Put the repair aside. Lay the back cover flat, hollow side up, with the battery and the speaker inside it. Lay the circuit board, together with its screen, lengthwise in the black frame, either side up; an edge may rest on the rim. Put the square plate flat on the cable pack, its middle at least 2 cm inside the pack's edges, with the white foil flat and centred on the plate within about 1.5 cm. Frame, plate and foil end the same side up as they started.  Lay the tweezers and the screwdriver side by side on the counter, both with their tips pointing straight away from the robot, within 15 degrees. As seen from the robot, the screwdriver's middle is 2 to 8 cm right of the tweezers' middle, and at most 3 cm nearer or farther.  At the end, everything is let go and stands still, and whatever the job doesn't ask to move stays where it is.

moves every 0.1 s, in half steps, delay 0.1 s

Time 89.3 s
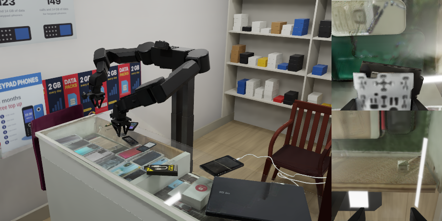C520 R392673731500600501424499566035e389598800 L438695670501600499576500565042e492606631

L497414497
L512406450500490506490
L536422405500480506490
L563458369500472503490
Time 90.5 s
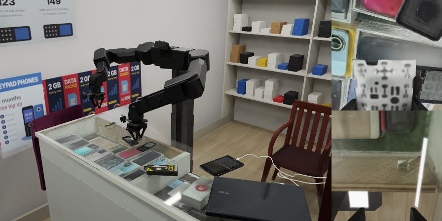C520 R392673731500600501424499566035e389598800 L466682625502600501550498587042e532595612

L566482351494466502490e580500491
L564484355497466505490
L577496360498466501490
L576496359498464501490
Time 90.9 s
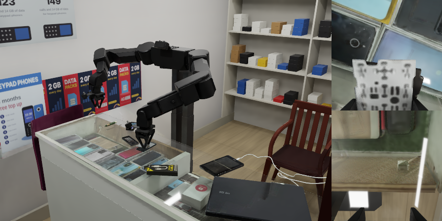C520 R392673731500600501424499566035e389598800 L478680601501600500535499594042e543594610

L577494358497464503490
L574494369498466501490
L573494377498468501490e516516500
L559494400497472503490e508518501
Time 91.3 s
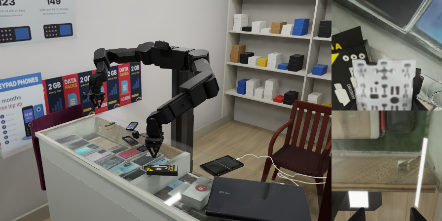C520 R392673731500600501424499566035e389598800 L489680579501600501520499598042e547595610

L545496423497478503490
L525492456497488500490
L509492474496492501490
L493494492
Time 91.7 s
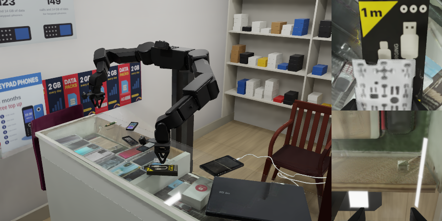C520 R392673731500600501424499566035e389598800 L497680567501600500509500600042e547597610

L495492494
L496492495
L496492495
L496494495
L497496497
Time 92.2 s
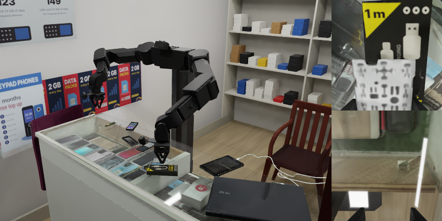C520 R392673731500600501424499566035e389598800 L497680567501600500508500600042e547597610

L500496497
L500496497
L500496497
hold
L507512502500498500490
L512524505502496499490
L518538511502496499490
L522550516504496499490
